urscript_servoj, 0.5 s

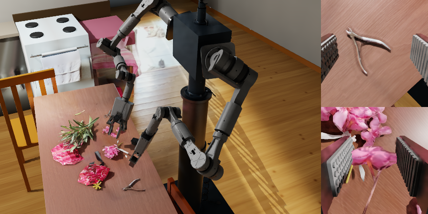R joints -51 85 26 -98 17 79 39, 426 -93 81, 41 16 -90, 70 -69 20, 39. L joints 51 67 -28 -120 -33 77 -47, 400 217 158, 27 -26 -92, -70 -72 0, 65. Torso joints 309. Base. Camera 712 1366 1261, -29 -77 -56, -94 35 0
servoj([-0.8892, 1.4820, 0.4614, -1.7145, 0.2993, 1.3850, 0.6891]) # right
rq_move(131) # right
servoj([0.8916, 1.1616, -0.4847, -2.0898, -0.5708, 1.3489, -0.8204]) # left
rq_move(50) # left
set_torso([0.309])
set_base([0.000, 0.000, 0.0000])

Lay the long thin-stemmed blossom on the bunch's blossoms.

servoj([-0.8117, 1.4975, 0.4700, -1.5974, 0.4529, 1.3015, 0.4856]) # right
rq_move(127) # right
rq_move(45) # left
set_base([0.000, 0.000, -0.0002])
